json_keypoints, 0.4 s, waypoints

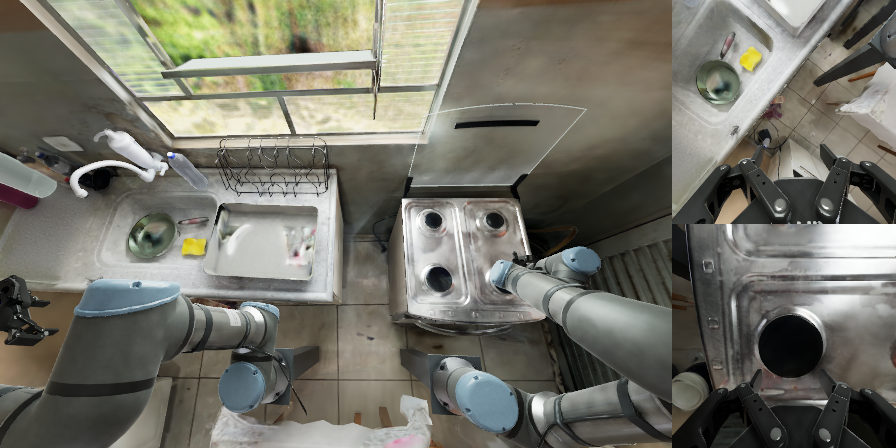R 335 -583 39, 0 0 -100, 100 0 0, 87. L 149 829 383, -1 0 -100, -77 -64 0, 88. Camera 145 -1 1083, 37 9 -93, 3 -100 -8
{"right": {"points": [335.3, -583.0, 159.2, 281.8, -583.5, 39.2, 388.9, -583.4, 39.2]}, "left": {"points": [149.7, 828.6, 502.6, 107.8, 794.0, 382.8, 190.3, 863.2, 382.4]}}

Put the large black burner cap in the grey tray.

{"right": {"points": [335.4, -572.3, 146.7, 281.2, -572.4, 26.9, 388.8, -572.6, 26.5]}, "left": {"points": [149.8, 828.6, 502.5, 107.9, 794.0, 382.7, 190.3, 863.2, 382.2]}}
